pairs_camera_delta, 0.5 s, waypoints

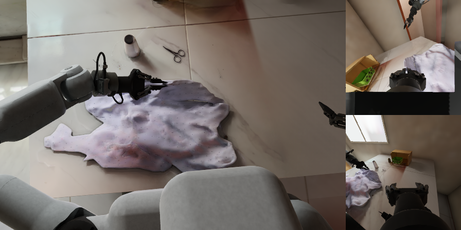R 448 -53 980, -39 -59 71, 88 -46 10, 89. L -23 -98 1110, 87 -6 50, -4 98 19, 9. Camera 1175, 0 -18 -98

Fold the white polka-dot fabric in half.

L: position x=-1 y=+18 z=-27 rotation rx=+5.2 ry=+1.1 rz=+0.6 grip=-9
